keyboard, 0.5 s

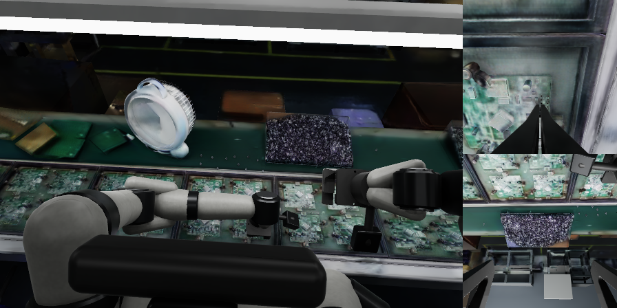R 250 490 339, 5 82 56, -100 1 8, 89. L 86 798 389, -1 100 -1, -6 -1 -100, 1. Camera 826, 1 75 66, 100 -1 0

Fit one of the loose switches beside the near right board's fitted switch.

L> a5 f3 s4 x1
